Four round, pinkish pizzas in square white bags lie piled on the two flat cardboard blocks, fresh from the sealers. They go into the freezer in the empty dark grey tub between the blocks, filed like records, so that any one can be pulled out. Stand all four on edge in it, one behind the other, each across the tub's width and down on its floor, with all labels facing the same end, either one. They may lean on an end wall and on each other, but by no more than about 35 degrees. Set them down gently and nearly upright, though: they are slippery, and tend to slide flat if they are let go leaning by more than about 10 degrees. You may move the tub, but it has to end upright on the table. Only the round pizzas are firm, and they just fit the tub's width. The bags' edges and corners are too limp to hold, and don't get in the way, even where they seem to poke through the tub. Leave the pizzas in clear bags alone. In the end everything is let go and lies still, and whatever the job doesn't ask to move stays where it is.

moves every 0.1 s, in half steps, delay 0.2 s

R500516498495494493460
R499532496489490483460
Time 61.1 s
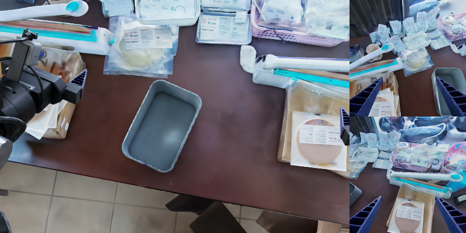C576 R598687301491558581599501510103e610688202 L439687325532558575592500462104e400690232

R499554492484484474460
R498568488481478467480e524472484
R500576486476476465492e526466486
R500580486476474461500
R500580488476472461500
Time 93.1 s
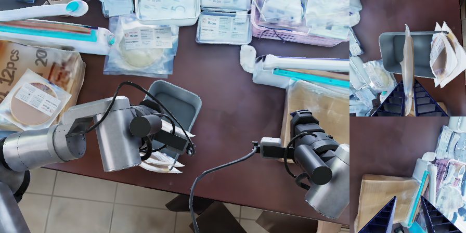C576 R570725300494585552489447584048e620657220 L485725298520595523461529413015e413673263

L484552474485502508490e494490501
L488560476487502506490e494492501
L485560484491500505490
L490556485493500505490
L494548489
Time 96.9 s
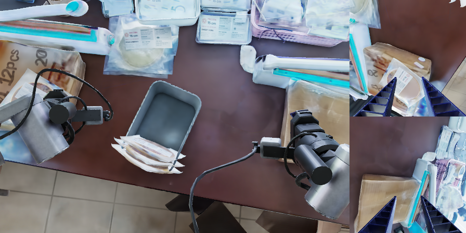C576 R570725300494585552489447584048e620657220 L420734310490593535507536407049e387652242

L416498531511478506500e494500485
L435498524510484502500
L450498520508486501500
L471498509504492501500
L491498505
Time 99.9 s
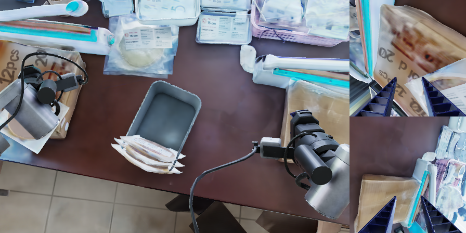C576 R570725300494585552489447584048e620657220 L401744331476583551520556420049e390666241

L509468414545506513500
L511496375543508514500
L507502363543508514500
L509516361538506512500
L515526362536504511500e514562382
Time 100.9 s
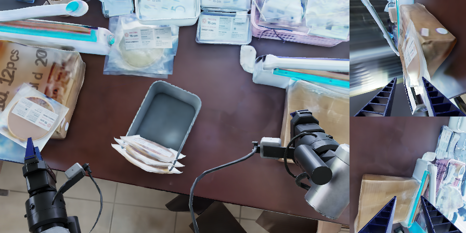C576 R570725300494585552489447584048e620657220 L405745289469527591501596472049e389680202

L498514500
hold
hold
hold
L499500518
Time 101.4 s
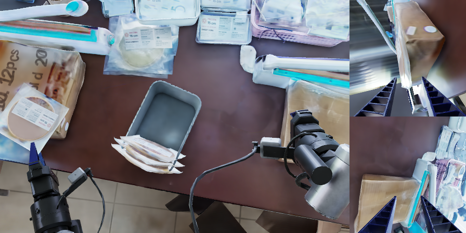C576 R570725300494585552489447584048e620657220 L404750289469523592499597475049e392686201

L496500537
L489498548
L485498549
L489494532500500502460
L494492515500500500460
L499488504498500500465
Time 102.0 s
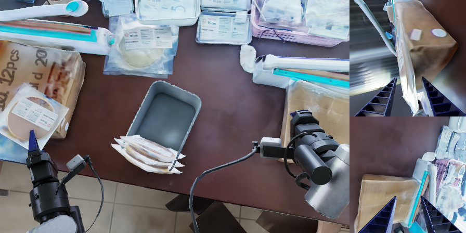C576 R570725300494585552489447584048e620657220 L402750299469523592499597475035e392686205

L501480504500500500481
L502476502500500500483
L502474500500500500485
L511466506494500499485
L521462515488502498486
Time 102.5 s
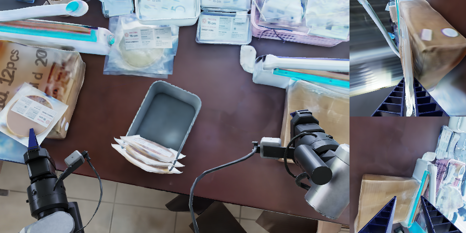C576 R570725300494585552489447584048e620657220 L402744300469525592499596473015e390683208

L554456532481508497490
L580454544477510497490
L601450551477514495490
L607458548473516496490
L610458542473518498490
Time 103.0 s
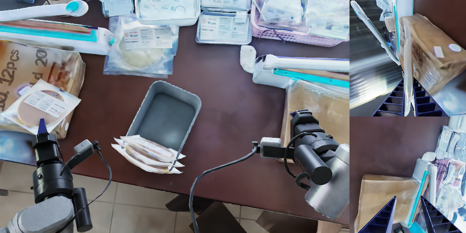C576 R570725300494585552489447584048e620657220 L417737307475543586497589454015e388680216

L611460536475520498490
L609464526473520496490
L606464520473522496490
L607464512473524496490
L604470504471524496490
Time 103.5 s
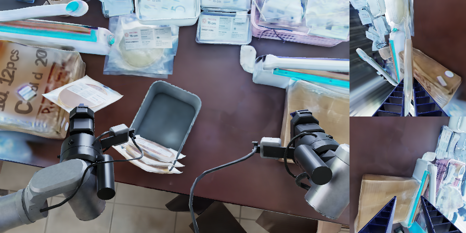C576 R570725300494585552489447584048e620657220 L444730313490567573488572432014e396682236

L601472499469524495490
L594476494469524495490
L593478486469526493490
L590484478466526491490
L577488476470524490490e532462552
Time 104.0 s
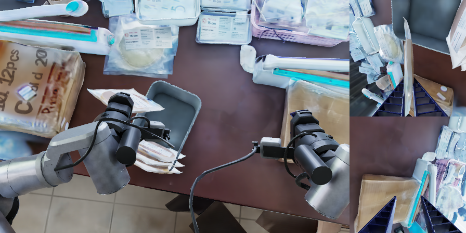C576 R570725300494585552489447584048e620657220 L473725309510588545471546416014e409680255

L565494476474520492490e523456543
L544498481481514497490
L538500482483512496490
L521500491491508497490
L506498501e497484507
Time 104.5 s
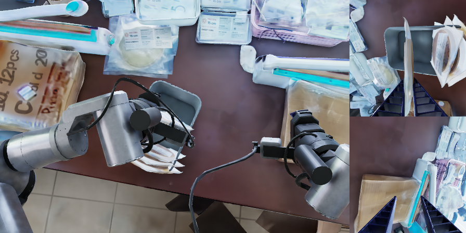C576 R570725300494585552489447584048e620657220 L486724303521595524460531414014e415675263

Le493484505
hold
hold
hold
L494514487490498503490
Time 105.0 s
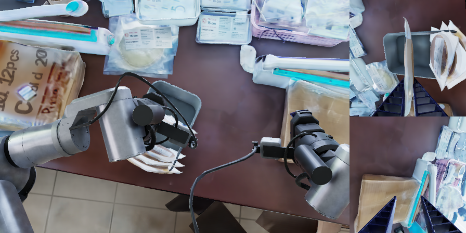C576 R570725300494585552489447584048e620657220 L487725302521595523459530414015e416674264

L488530474483498507490
L487552470481498509490
L488568472483500509490e500498502
L488570477487500506490e496498499
L488562486493498505490
L493550491
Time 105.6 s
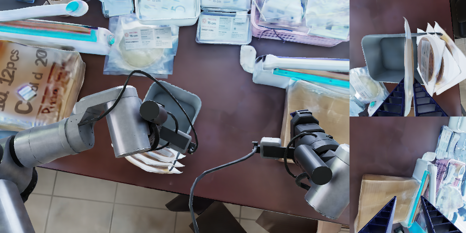C576 R570725300494585552489447584048e620657220 L484739296515598510459516410015e417676264

L497538490
L499522496
L501516496
L500508498
L500504498e499492504
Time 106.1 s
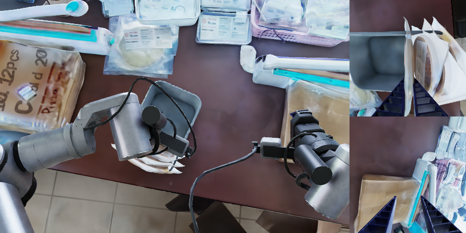C576 R570725300494585552489447584048e620657220 L483745295514599510460515410015e416677263

Le499492504
hold
hold
hold
hold
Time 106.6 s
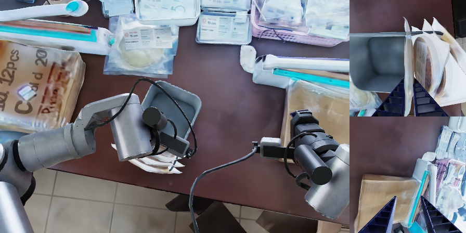C576 R570725300494585552489447584048e620657220 L483746295514599509459515410016e416677263

hold
L498502498498500500514
L498502498498500500507
L498500498
hold
L498490498
L497484496
L495470495
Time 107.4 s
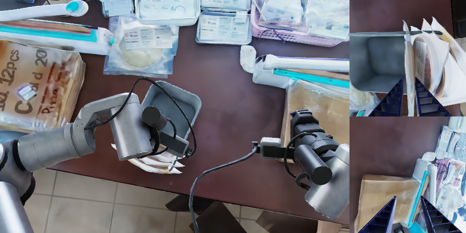C576 R570725300494585552489447584048e620657220 L483746294514599508459513410021e416676263

L493460491
L493448491
L493442493e486458512
L469448511512500496500e456452493
L445456527521498493500
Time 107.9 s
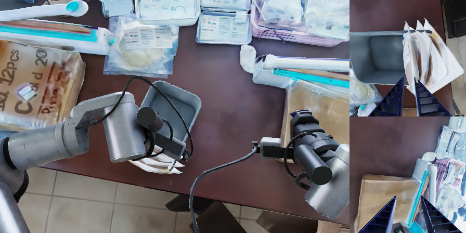C576 R570725300494585552489447584048e620657220 L481735292514599508459513410021e410671261

L419476541523496492529
L405490553525498492529
L395494557523496494516
L393492555522494497500
L395490555522494497500
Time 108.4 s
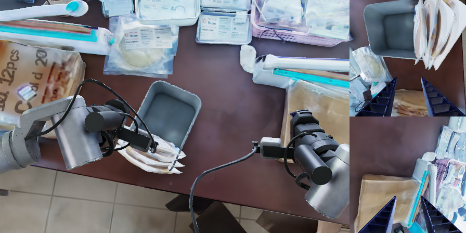C576 R570725300494585552489447584048e620657220 L460729303520594529462535414050e394658250

L393490553522494499500
L406488547518494499500
L419488539514496500500
L442490529510498500500
L455494521506496501500
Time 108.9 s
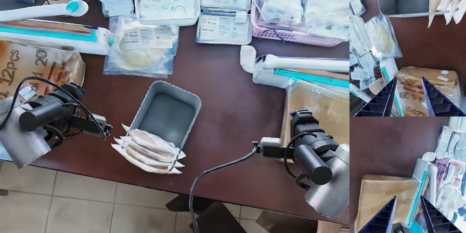C576 R570725300494585552489447584048e620657220 L436726316521586546466551421050e384644236

L479496511
L493498505
hold
hold
hold
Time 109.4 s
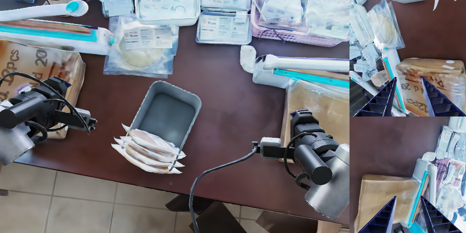C576 R570725300494585552489447584048e620657220 L430725319520585548468552421050e383640234

hold
hold
hold
hold
hold
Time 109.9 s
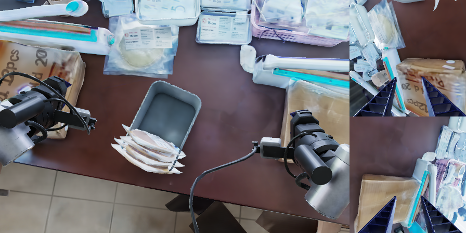C576 R570725300494585552489447584048e620657220 L430725319520585549468553421050e383640234

hold
hold
hold
hold
hold
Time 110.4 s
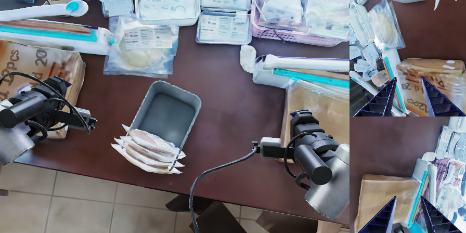C576 R570725300494585552489447584048e620657220 L430725319520585549468553421050e383640234

done
